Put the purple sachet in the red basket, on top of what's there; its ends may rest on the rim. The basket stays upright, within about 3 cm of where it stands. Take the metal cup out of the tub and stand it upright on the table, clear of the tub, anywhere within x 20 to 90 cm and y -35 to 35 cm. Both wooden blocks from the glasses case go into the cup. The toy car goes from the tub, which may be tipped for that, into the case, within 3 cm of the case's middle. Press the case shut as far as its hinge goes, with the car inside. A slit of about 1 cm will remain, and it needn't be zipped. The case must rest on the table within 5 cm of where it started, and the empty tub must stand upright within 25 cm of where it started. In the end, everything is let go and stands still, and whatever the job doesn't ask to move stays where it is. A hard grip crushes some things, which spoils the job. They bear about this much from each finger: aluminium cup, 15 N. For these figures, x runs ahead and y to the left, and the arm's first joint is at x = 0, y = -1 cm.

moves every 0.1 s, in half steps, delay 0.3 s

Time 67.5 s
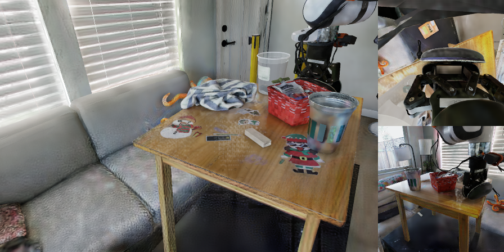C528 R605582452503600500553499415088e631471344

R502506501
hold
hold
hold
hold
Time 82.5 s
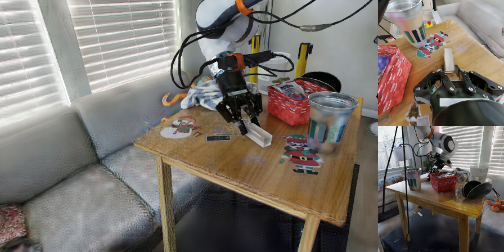C528 R538582388527571435408499461028e602491359

R503500500498500499475
R503500500498500499475
hold
hold
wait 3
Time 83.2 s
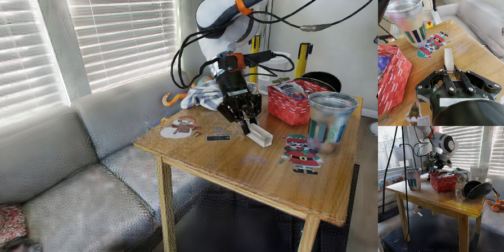C528 R538582388527571435408499461025e602491360

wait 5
R500480500508500503490
R503460500515500507490
R506420499529500512490
R511384499542500517490
R522360494552500520490
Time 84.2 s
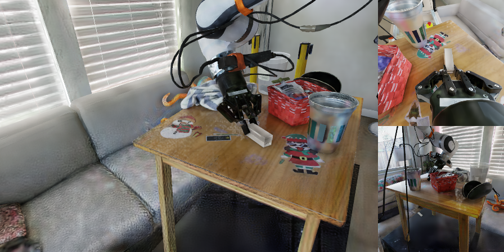C528 R537581388527571435408499461025e603489358

R533350487560502521490
R545356481561502519490
R554370479561502519490
R570396475562502521490
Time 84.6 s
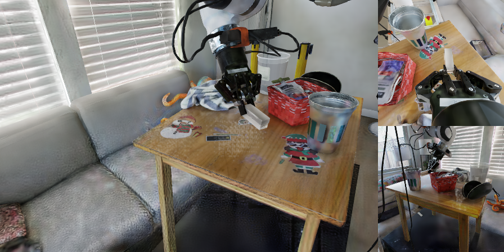C528 R535562390519584449408496460025e610480348

R581418474562504521490
R603442468566504523490
R618460465567504524490
R639478458569502525490
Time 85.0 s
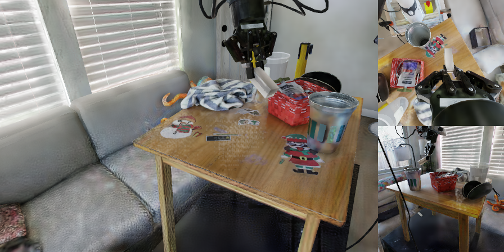C528 R540541389508596475409497459025e625469328

R655492453570502527490
R654502455566500526490
R647508457560500527490
R620512466548498522490
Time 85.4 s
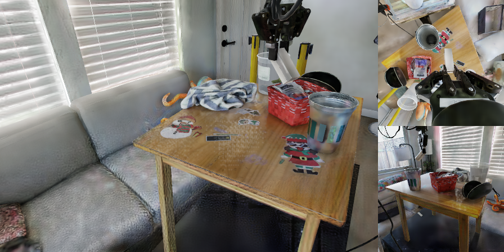C528 R553532386497600504408499460025e644468302

R592514475539496518490
R560516488526496512490
R535516497517494508490
R518514503511494506490
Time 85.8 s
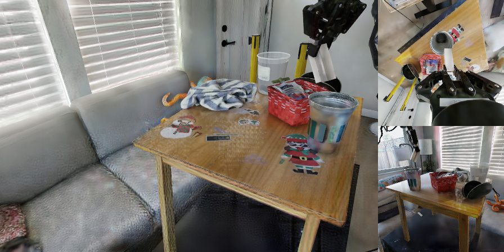C528 R570530380489595528407500462025e662477279

R509512507506494505490
R505512509505494504490
R505510509505494504490
R506508505505494504490
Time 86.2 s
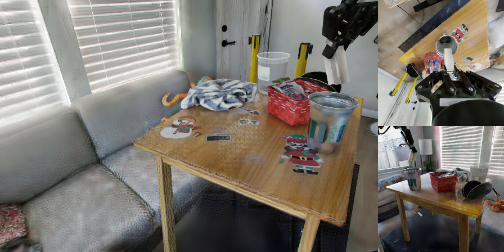C528 R573531379487594533407500463025e667483272

R504504501
R504500498
R502498497
hold
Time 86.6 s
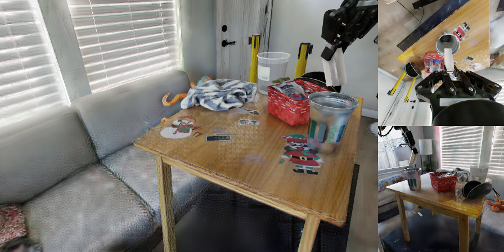C528 R574532380484593534408499460025e669484272

hold
hold
hold
hold
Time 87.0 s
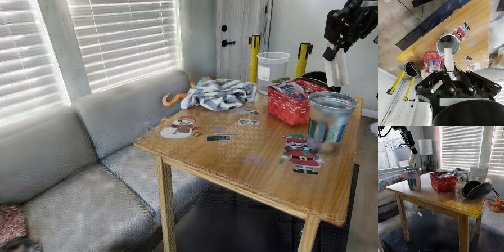C528 R574532379483592535409499460025e670485272

R498524499
R498548496
R499582492
R498608486
R498606483
R499594482
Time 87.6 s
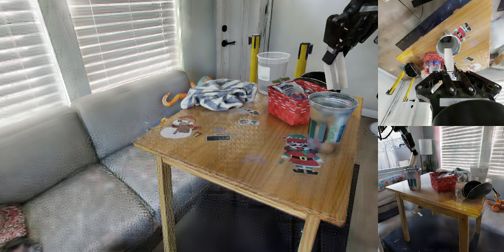C528 R574537380484592535409499459025e670485272

R499576482
R499566482500506503490
R498556483499506504490
R498550483499506504490
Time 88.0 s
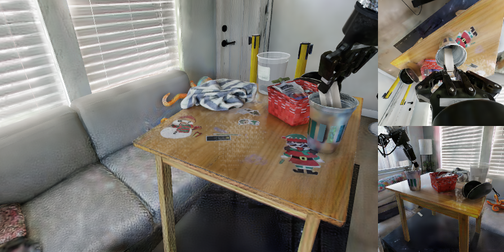C528 R575553378485593535409501458025e671485272

R497532488499506504490
R496516489499504504490
R495504491499504504490
R493500489498504503490
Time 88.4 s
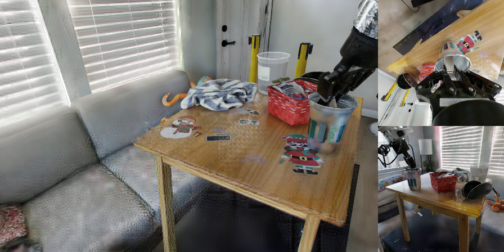C528 R575561377485592535409501458025e671485272

R495498491498504503490
R495498491498506503490
R496498492498504503490
R498498493
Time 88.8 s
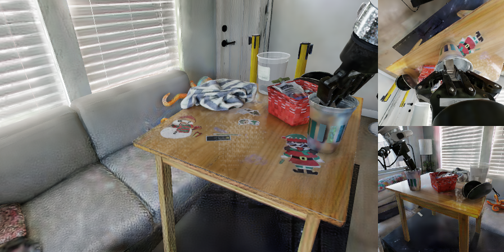C528 R575561377485592535409501458025e671485272

R500498497
hold
hold
hold
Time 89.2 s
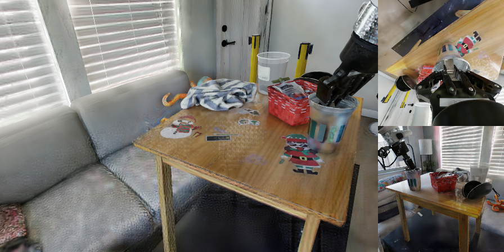C528 R574561376484592535409499460025e671485271

R501502498500500500514
R501502498500500500508
R501502498500500500508
hold
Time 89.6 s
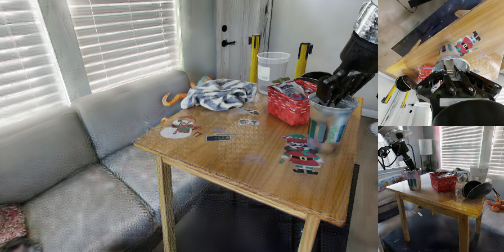C528 R574561376484592535408499460025e671485271

hold
hold
hold
hold
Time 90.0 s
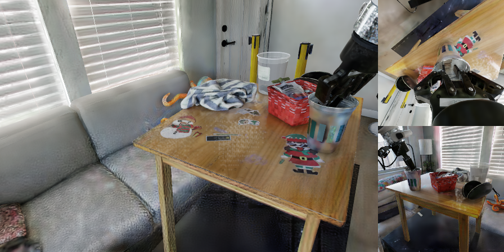C528 R574561376484592535408499460033e671485271

hold
hold
hold
hold
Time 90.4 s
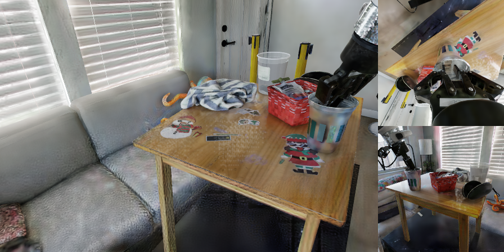C528 R574561376484592535408499460033e672486271

hold
R501478498
R502456497
R502416497
R501382498
R495388536503498502500
R489410573508496503500
R487448619510494503500
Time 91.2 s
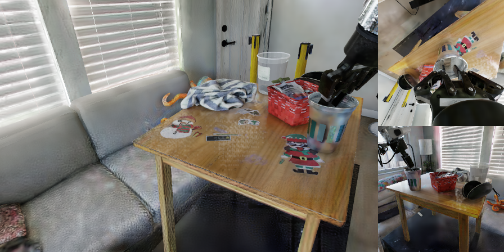C528 R575554375484592535408499461033e673487270

R484474655514494501500
R478490678516494499500
R474498687516492499500
R471500690516492499500
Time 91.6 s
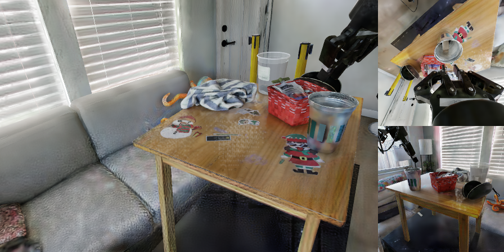C528 R573542384478589540409496459033e670485272

R470498692517492501500
R470498692517492501500
R470498692517492501500
R472500693517492501500
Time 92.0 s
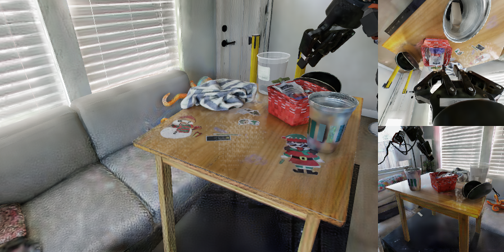C528 R570541406474584547410496457033e660475283

R472500696520494500500
R474504697520496500500
R474506697522496502500
R476508684520496500500
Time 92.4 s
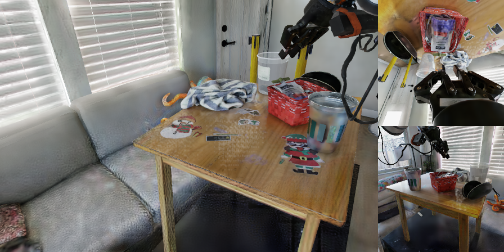C528 R565540429469579553411496454033e650468299

R481510672518496499500
R482508641516498499500
R484506612513498500500
R488504577508496499500
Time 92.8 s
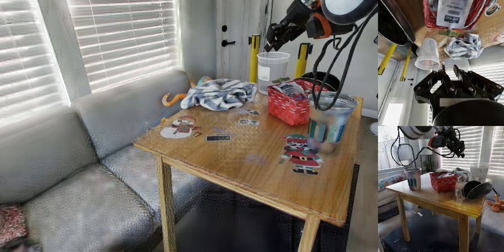C528 R562539451467573559411497454033e641466316

R494504554507496498500
R499502537505496496500
R501502531505498496500
R504504528505498496500
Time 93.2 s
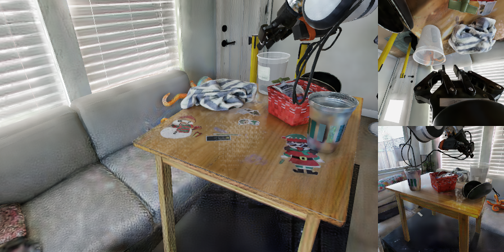C528 R560540461466571561411497454033e636466325

R504504528505498496500
R503506525
R501506518
R500504510
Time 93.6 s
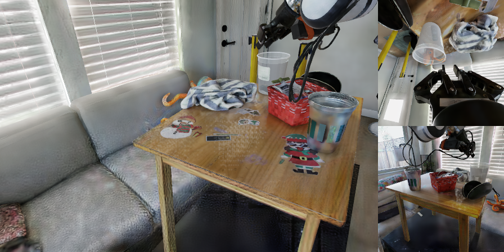C528 R560540463466571562411498453033e635467326

hold
hold
R502496497
R502496497
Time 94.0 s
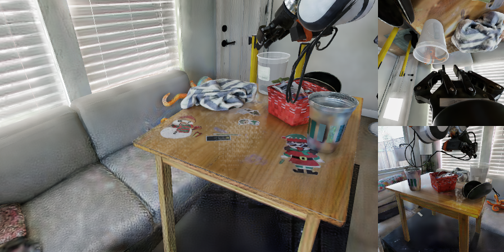C528 R560541465466570563412499453033e634467328

R502498497
R502498497
R502498494
R501498496
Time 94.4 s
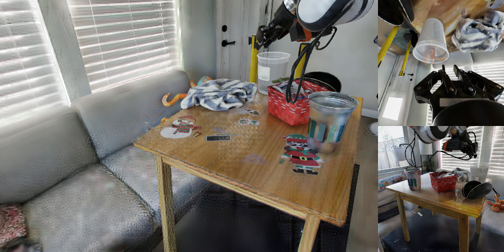C528 R560540466466570563412500453033e634467328

R501498496
R501498496
R501498496
R501498496
R501500496
R502502497
R502502497
R502502497
R505520496
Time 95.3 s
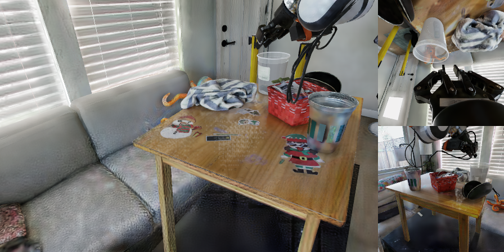C528 R560540466466570563412500453033e634467328

R507536498
R507548498
R504552501
R501550506
R500548510
R499534512
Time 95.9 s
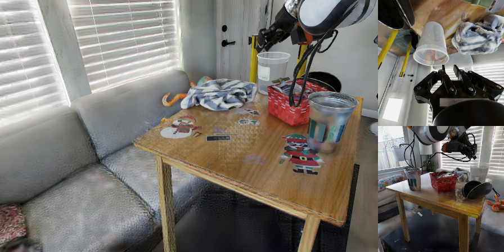C528 R561544464467571562412500453033e634467329

R499522512
R499512512
R499508512
R499508512
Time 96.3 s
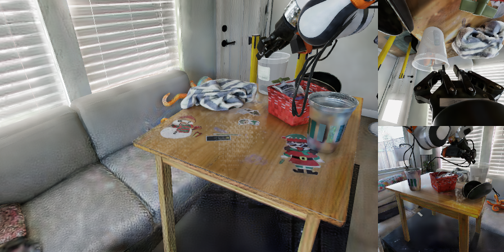C528 R561549464467571562412500453033e633467330

R499508512
R500508510
R499506507
R499504504
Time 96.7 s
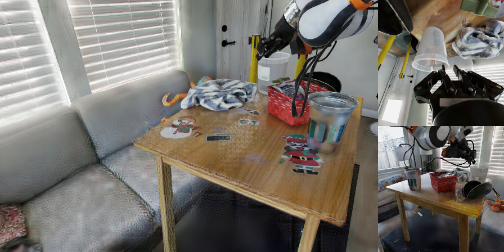C528 R561549464466570562412500453033e632468331

hold
hold
R499496502
R499496502
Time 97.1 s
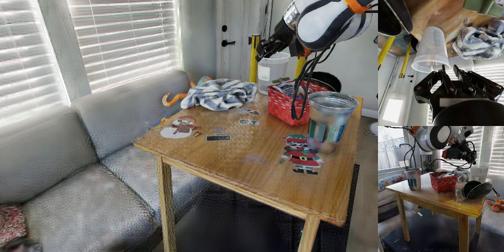C528 R561551465466570563412500453033e632468332

R499496502
hold
hold
hold
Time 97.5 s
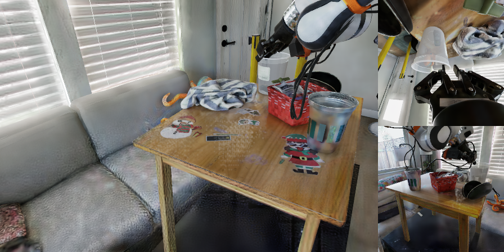C528 R561551465466570563412499453033e632468332

hold
hold
R500502500498500499467
R500502500498500499467
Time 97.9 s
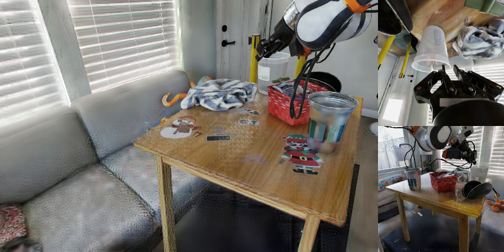C528 R561550465466570563412500453033e632468332

R500502500498500499469
R500502500498500499479
R501502498498500499490
hold
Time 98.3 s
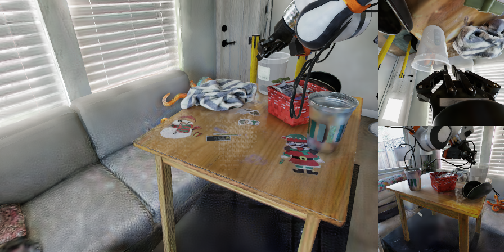C528 R561550465466570563412500453011e632468332

hold
hold
hold
hold
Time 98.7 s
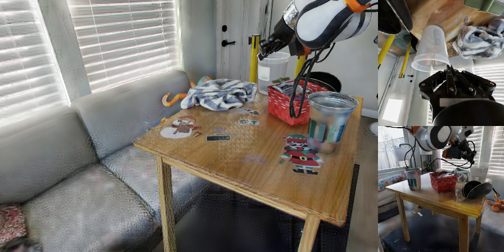C528 R561550465466570563412500453004e632468332

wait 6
R503480500
R503456500
R500414497
R496372495
R486356476494498498497
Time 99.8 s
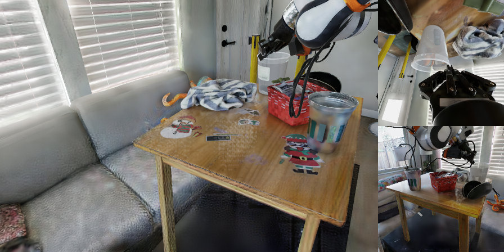C528 R561550466467571562412500453004e632468331

R477358457488498493497
R463378436476500489497
R450398424467500484497
R441416419462502481497
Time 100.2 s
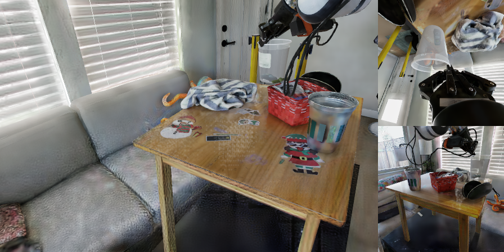C528 R560533464468574559412500452004e635467326

R434424419459504478497
R429436422459504478497
R424446428457504477497
R422464434459504478497
